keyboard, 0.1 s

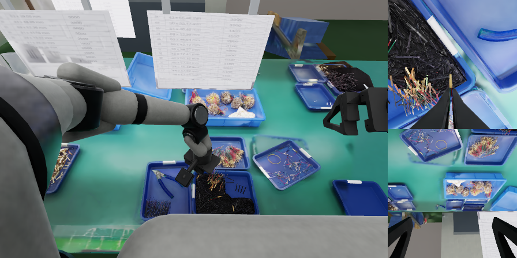R 302 255 255, -3 84 54, -100 -2 -2, 90. L 30 592 341, -1 100 0, -80 0 59, 3. Base. Camera 665, 1 74 68, 100 -1 0

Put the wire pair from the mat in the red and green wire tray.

R> x1 L> d1 f2 w2 k1 x3
